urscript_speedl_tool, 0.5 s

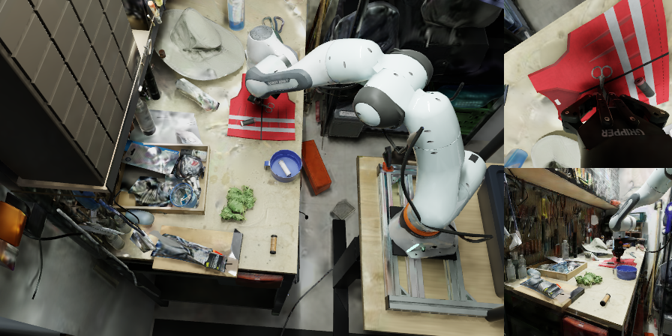R 25 1246 917, 0 100 0, -51 0 -86, 9. Camera 1265, 0 89 46, 100 0 0

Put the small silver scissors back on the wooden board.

speedl(in_tool([0.001, 0.000, -0.082, 0.00, 0.00, 0.00]), a=5)
rq_move(255)
